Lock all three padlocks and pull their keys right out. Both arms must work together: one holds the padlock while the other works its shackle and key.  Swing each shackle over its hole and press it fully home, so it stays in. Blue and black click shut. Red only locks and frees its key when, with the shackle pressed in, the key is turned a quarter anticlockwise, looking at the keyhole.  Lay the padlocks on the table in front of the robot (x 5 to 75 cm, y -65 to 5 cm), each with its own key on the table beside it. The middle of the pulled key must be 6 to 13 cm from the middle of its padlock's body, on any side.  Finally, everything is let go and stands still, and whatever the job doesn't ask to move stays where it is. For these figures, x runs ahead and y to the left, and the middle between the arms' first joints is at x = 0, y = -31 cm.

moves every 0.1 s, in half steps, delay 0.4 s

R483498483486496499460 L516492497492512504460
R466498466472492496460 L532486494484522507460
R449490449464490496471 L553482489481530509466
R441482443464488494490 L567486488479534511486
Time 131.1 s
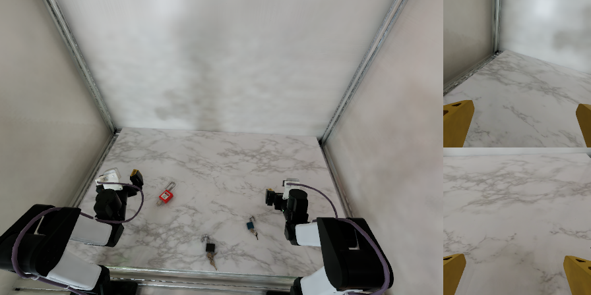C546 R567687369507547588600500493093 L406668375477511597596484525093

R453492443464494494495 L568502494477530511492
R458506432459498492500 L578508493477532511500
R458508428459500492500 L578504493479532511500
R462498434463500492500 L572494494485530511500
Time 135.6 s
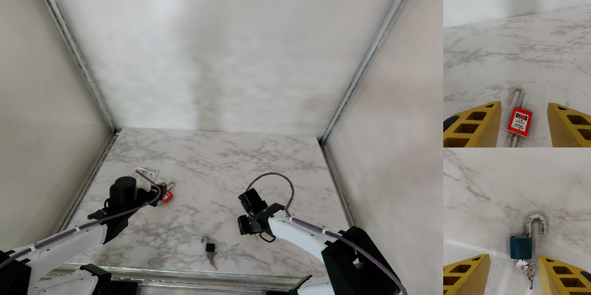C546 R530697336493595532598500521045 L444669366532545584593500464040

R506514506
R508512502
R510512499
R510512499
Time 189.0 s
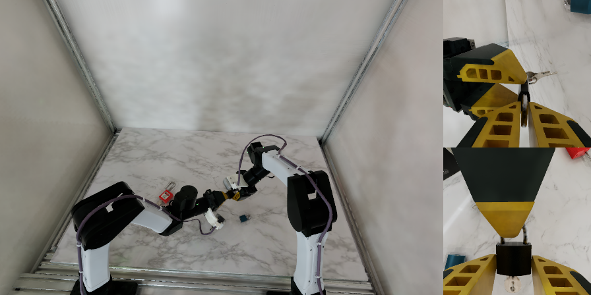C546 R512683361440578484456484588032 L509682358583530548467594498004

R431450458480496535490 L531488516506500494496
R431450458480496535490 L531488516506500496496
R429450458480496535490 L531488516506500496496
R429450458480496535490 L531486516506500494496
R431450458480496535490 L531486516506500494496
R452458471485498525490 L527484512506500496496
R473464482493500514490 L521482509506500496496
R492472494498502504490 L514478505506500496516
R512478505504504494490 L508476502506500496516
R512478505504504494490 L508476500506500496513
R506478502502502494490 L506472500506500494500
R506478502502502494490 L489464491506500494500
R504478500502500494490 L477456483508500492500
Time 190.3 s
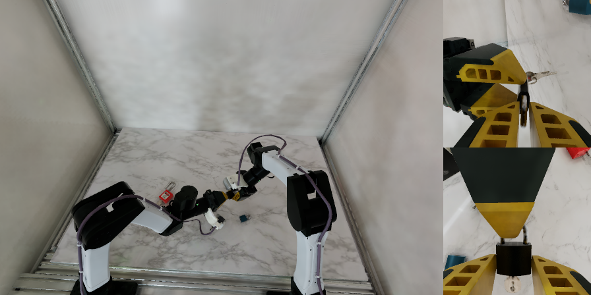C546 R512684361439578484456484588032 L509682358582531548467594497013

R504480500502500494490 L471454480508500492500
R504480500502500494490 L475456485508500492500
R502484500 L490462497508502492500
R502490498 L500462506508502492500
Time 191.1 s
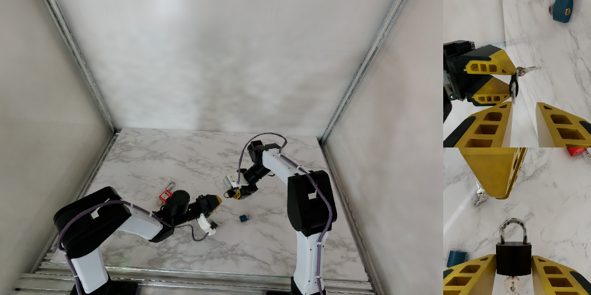C546 R513682361441579484456485589032 L502681352582532548465594496019

R498494502434626466490 L508468508508502492500
R494498500434634466490 L508474506467488478520
R494500502434640466490 L508478506426476464520
R494504504438646466490 L508482506393462454511
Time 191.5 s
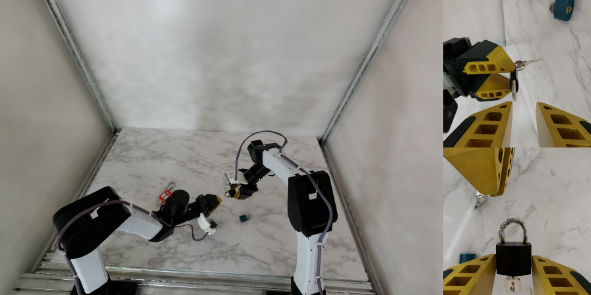C546 R514682361444582485475500597032 L502681353582532548466594496019

R496504508442648467490 L508490506373454449500
R497504510448652469490 L504504504363446450500
R497502512452654471490 L500516500357442452500
R499502514458656472490 L498518498355436453500
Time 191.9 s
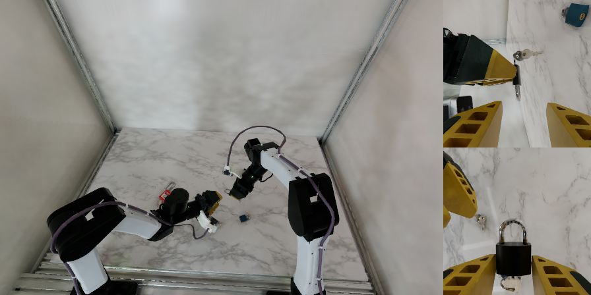C546 R514681360453587488539533586032 L502678353582532548476595478038

R499502516462656474490 L498516498357430454500
R497502516473632480490 L500508506396446468500
R497502516485604485490 L505502512433464482500
R497502518493578488490 L505498516465480492500
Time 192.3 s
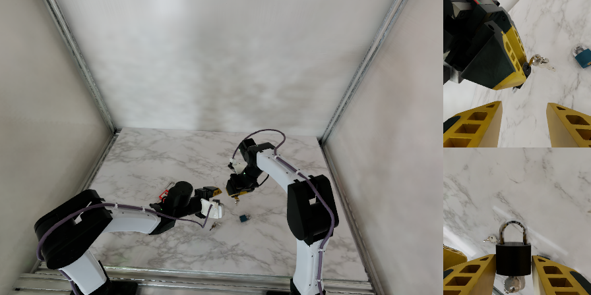C546 R514682360463592491589538525032 L503676353580541545509565425039

R497500518497564490490 L507494518482488497500
R497500518500556492490 L507492520490492499500
R497500516502552492490 L511492519492496500500
R495498516506538494490 L509496517494496500500
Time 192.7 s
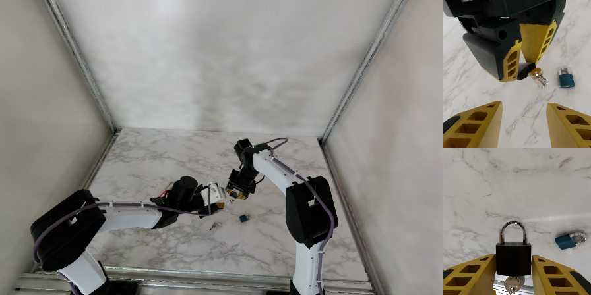C546 R514682360470595495589526462032 L504676354576549542536521409039

R495498516500568492490 L507500514
R495498516495602488490 L506508508
R495498516497588490490 L506510506
R497498516504558492490 L506508508
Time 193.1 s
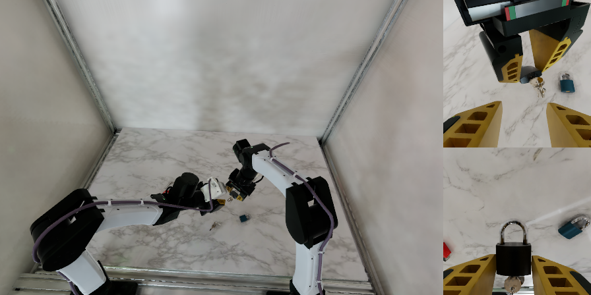C546 R515682360473596496576518437032 L504674356576550542539517409039

R499500518508530496490 L506506508
R499500518512514495490 L506508508
R497500516512506497490 L504512504
R497498516512502497490 L500516500
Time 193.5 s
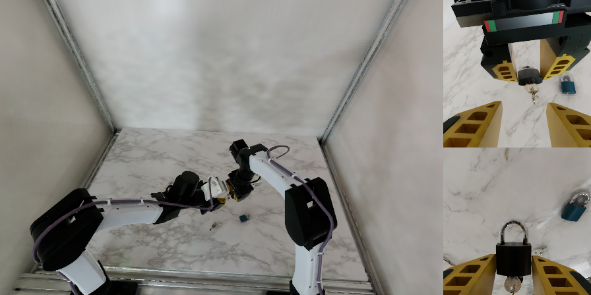C546 R514682360477597498548510413032 L504674356575550542540516410039

R497498514512500499490 L498512498
R497500510508498500490 L500504500
R498500506
hold
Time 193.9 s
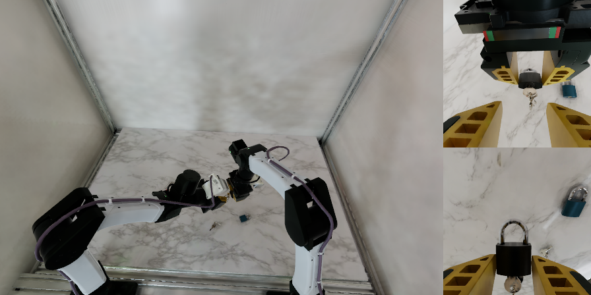C546 R515682360479598500540509409032 L505674357575551542540515410039

hold
hold
hold
hold
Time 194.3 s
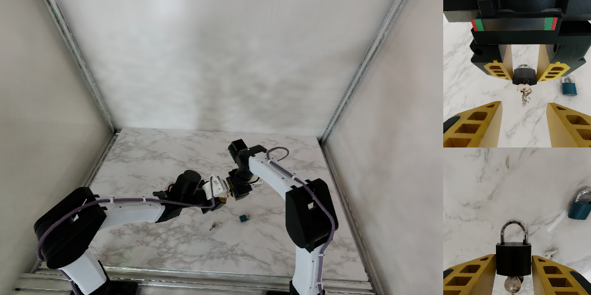C546 R514682362479598505540512409032 L505675357575552541540515410039

R489496491 L500500500498498498500
R483490485 L500500500494498498500
R481488483 L500500500492498498500
R483484485 L500500500494498498500
R489484487
R491484488
R491482488
